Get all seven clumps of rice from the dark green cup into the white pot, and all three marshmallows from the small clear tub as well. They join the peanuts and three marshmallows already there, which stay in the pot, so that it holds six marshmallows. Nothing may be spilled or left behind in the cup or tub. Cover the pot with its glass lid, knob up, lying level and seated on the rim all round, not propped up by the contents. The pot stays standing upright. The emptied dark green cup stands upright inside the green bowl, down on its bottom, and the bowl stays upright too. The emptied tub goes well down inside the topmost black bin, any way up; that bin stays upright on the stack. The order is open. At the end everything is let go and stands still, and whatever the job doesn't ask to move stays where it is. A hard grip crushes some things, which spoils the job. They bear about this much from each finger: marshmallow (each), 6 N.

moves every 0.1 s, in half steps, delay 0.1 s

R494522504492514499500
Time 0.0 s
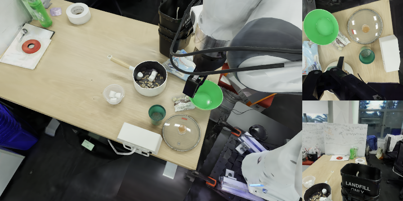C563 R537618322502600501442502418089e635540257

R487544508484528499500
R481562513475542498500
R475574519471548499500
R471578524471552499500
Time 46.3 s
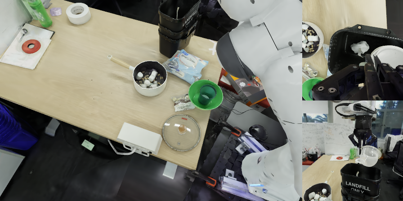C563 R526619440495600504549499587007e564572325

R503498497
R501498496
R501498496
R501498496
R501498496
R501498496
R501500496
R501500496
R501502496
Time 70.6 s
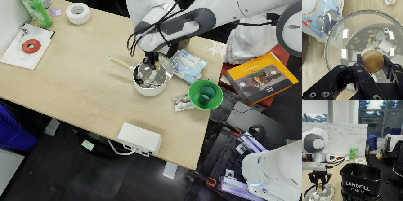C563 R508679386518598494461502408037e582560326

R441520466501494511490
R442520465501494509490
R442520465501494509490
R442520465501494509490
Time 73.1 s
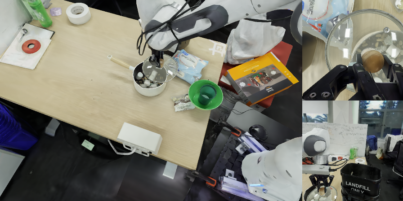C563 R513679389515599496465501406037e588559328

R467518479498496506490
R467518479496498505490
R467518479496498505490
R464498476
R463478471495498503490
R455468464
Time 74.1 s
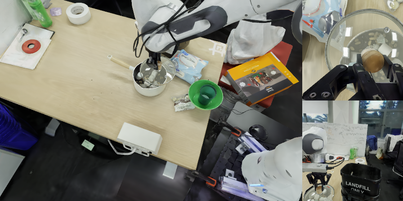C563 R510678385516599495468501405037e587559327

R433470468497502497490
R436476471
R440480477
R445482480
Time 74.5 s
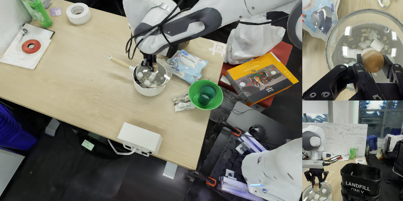C563 R505676381518598495468501405037e584559326

R447480483496502499490
R449480483e481524515
R449478483e481524515
R452478487
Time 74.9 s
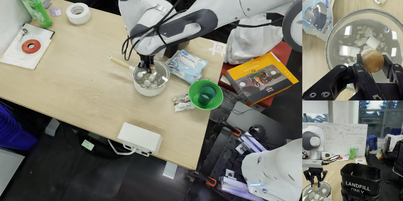C563 R502677379519598494468500405037e583560327

R459478491
R465478493
R466476495
R466476493
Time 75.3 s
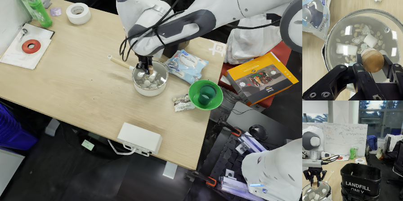C563 R501677379519598493468499405037e582561328

R466474495
R470478497
R479486500
R489494501
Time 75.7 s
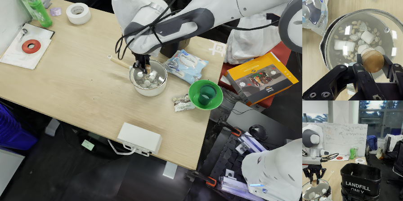C563 R497675378519598493467500406037e582562328

hold
hold
hold
hold
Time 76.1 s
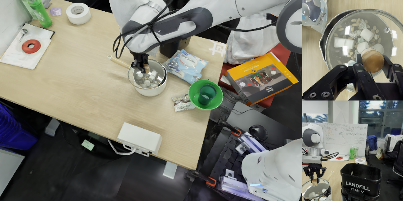C563 R496674378519598493467499406037e581563329

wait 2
R508498507501502498490
R513498511
R518498514501504498490
R517500514
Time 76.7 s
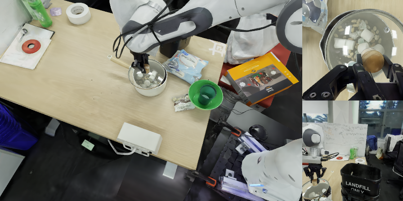C563 R497674378519598493466499406037e581563329

R517500514
R518500514501504498490
R520500515
R520500515
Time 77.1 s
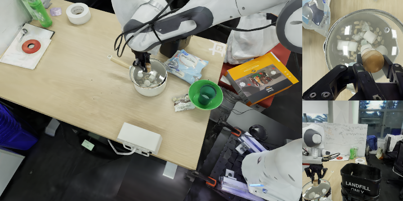C563 R498675380520598493465500406037e581563329

R515498511
R512498508
R509498505
R509498505
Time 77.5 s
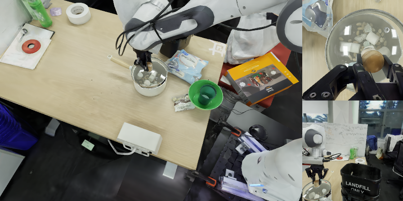C563 R500675381520598492464500407037e582563329

R509498505
R507498504
R506498502
R504498501
hold
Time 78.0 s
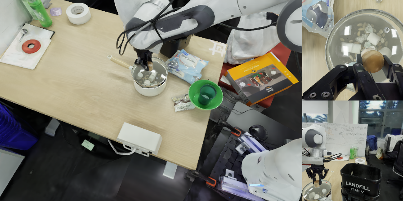C563 R500675382520598492464500407037e582563329

hold
hold
hold
hold
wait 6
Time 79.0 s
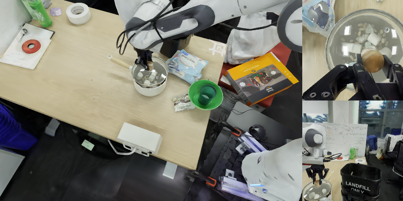C563 R501674382520598493464500407037e582563329

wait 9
R500506500500502500490
R502512501499504502490
R502516501
R498520499
R494522500
R489520501
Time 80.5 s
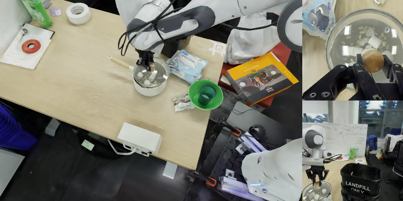C563 R502676382521597492464500407037e582563329

R487522502502504507490
R485522501503504509490
R485522501503504511490
R489522503504504514490
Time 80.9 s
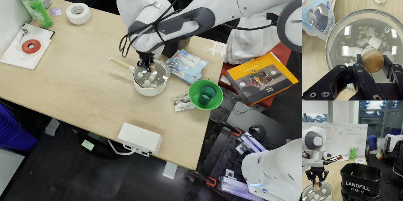C563 R502677381520598492464500407037e583563329

R491518503504504514490
R492516504504504514490
R493514502505504510490
R494516498504502508490
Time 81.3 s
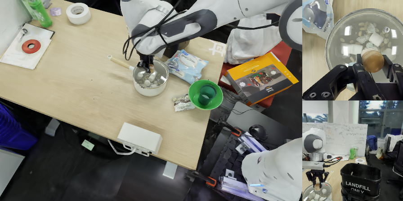C563 R502680382516599494464500407037e584562330

R494516498502502507490
R494516498502504507490
R494516498500504506490
R492516498501504504490
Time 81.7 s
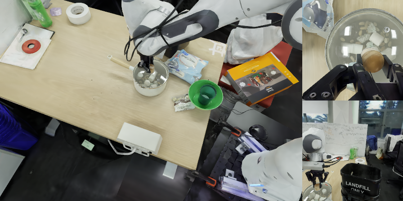C563 R502679382515599495464500407037e584562329

R492516499501504504490
R492516499501504504490
R494516498
R494514498
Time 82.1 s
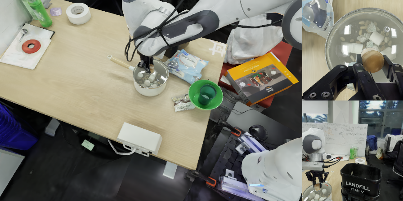C563 R501680382514599495464501407037e584562329

R497514497
R497512497
R496506499
R496502499498500499526
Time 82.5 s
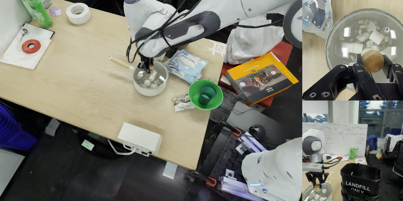C563 R501681382513599495463500407037e585562329

R496498499498500499526
R491466501498500499526
R486430504500500500519
R483396507500500500511
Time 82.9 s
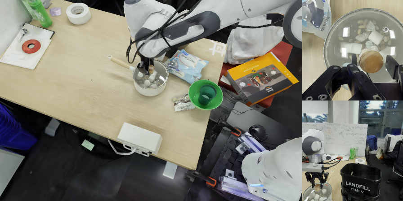C563 R501681381512599495463500407056e585561329

R487372508
R489360507
R490358505e509472473
R496392501495496496500e507482483
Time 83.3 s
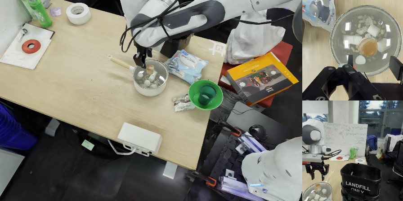C563 R498667383511599497461501408062e586559327

R499430497494496498500
R503462497492496498500
R504478495492496498500
R502480494492496498500
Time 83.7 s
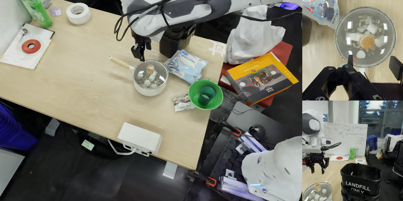C563 R497658384512599498461502408062e588557325

R500480494492496498500
R497480495494496498500
R497484497
R496492499
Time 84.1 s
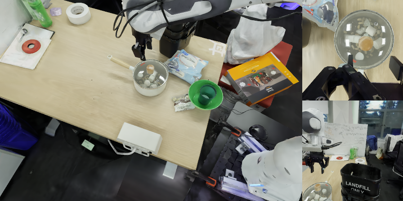C563 R498656383513599495462500408062e588557325

R496498499
hold
hold
R499504502
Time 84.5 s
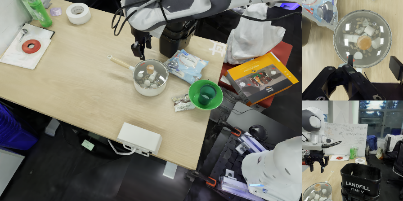C563 R498655383513599494463500407062e587557325

R501504504
R501504504
R501502503
hold
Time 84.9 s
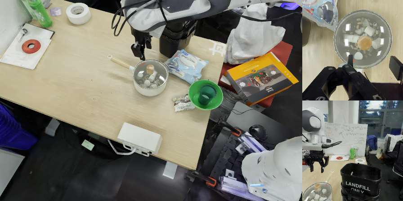C563 R498656383513599495463500407062e587557325

hold
hold
hold
hold
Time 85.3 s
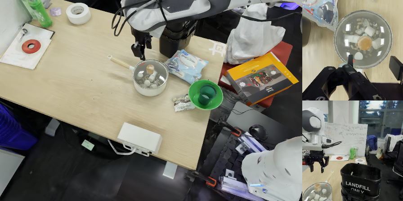C563 R498656383513599495463500407062e587557325

hold
hold
hold
hold
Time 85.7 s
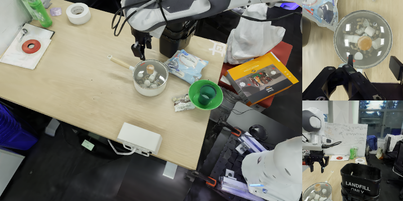C563 R498656383513599495463500407062e587557325

hold
hold
hold
hold
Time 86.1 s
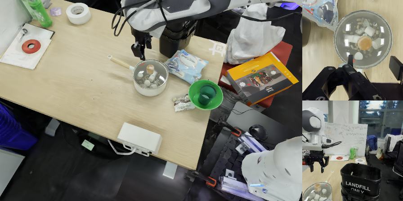C563 R498656383513599495463500407062e587557325

done
